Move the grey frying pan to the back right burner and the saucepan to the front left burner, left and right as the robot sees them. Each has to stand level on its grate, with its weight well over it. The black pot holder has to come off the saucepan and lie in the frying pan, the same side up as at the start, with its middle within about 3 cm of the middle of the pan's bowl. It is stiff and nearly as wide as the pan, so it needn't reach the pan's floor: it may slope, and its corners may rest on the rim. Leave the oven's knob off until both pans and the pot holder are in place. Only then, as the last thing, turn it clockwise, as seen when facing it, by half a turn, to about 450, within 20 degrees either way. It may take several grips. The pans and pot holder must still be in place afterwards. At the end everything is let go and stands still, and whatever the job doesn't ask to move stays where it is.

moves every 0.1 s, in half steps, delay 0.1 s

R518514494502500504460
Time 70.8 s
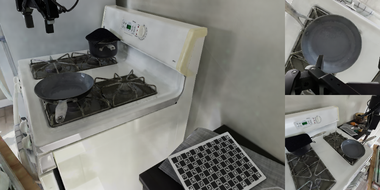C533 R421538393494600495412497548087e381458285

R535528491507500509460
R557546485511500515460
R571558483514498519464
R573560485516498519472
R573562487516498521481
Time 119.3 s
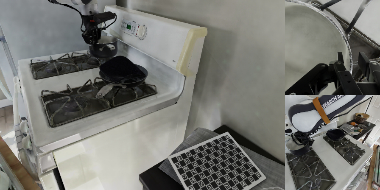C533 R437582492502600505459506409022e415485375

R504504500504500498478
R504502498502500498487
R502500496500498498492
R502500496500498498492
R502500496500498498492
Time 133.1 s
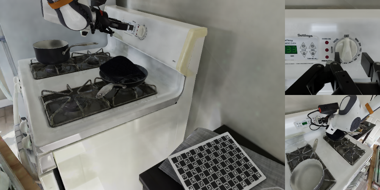C533 R488545464582525552554501416040e413458340

R499518490
R499516490
R497512492
R495506492
R495502494
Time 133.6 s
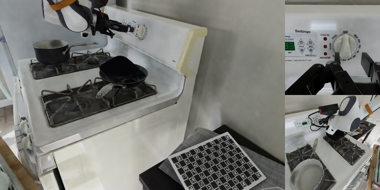C533 R488547463581527552554500416040e413459340

R498498496
R498496496
R498496496
R498494496
R498494496
R498494496
R500496498
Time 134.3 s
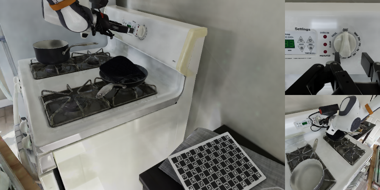C533 R488547463581528552554500416040e413458340

R500498498
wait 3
R517506512
R532510521
R534512523
R539516532
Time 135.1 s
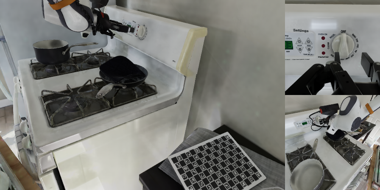C533 R490547462581527552554500416040e414459340

R538520539
R536522543
R532522543
R530522541
R528520538
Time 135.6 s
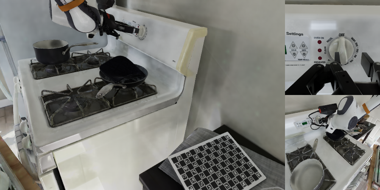C533 R495548464581527552554499416040e416460342

R525518536
R523516534
R521516532
R519514530
R515514529
